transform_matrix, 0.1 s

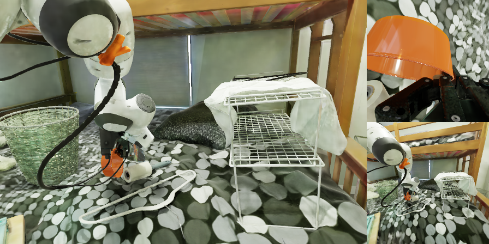R 444 403 122, -13 72 -68, 21 69 69, 8. Camera 221 -488 492, 50 82 -29, 84 -54 -5
matrix: -0.969 0.211 -0.126 0.444 0.055 0.688 0.724 0.403 0.240 0.695 -0.678 0.122; gripper: 0.008

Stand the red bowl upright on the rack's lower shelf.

matrix: -0.974 0.193 -0.120 0.447 0.048 0.690 0.723 0.399 0.222 0.698 -0.681 0.177; gripper: 0.000
